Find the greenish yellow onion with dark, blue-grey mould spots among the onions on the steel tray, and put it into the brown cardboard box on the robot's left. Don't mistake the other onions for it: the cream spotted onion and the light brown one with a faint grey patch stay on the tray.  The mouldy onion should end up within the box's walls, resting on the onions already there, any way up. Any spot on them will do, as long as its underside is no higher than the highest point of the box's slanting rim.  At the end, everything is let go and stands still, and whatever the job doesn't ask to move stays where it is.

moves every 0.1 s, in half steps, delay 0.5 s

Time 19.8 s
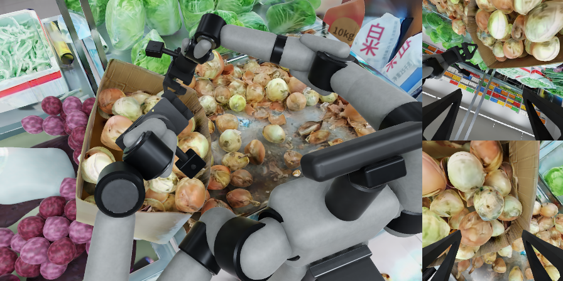C552 R473666429452586516518492598089e567614383 L474626357475563574429540442089e466655260

done
